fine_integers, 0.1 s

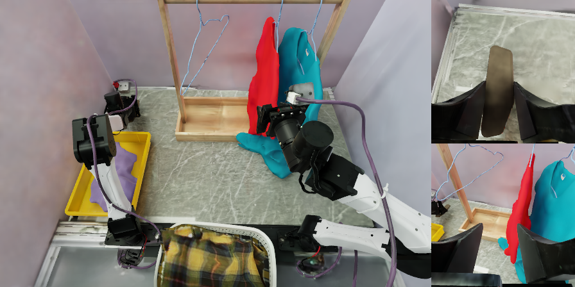R 245 -133 425, 97 23 7, 23 -97 0, 61. L 561 426 61, 89 8 -45, 10 -100 1, 44. Camera -185 -11 884, 56 4 -83, 3 -100 -2
24533,-13309,42529,-20260,-2341,-21638,6059,56056,42635,6132,-26360,-1350,-16252,4416

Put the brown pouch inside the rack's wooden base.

24532,-13295,42518,-20240,-2338,-21642,6165,56148,42576,6012,-26360,-1321,-16254,0
